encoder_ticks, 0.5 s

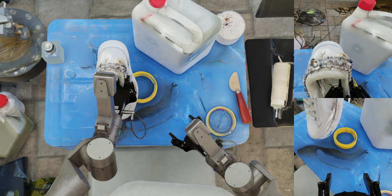R joints -32 36 -32 -107 7 11 -2, 243 -87 113, 58 49 -65, 65 -76 0, 69. L joints 13 28 45 -119 -38 20 44, 363 72 235, 81 -21 -54, -16 -98 15, 12. Camera 124 19 1271, 18 -1 -98, -3 -100 0
1685,2457,1689,836,2131,2169,2030,69,2200,2368,2560,691,1619,2272,2547,12

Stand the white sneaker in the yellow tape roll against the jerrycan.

1685,2457,1689,836,2131,2169,2030,70,2146,2493,2603,738,1688,2157,2314,0
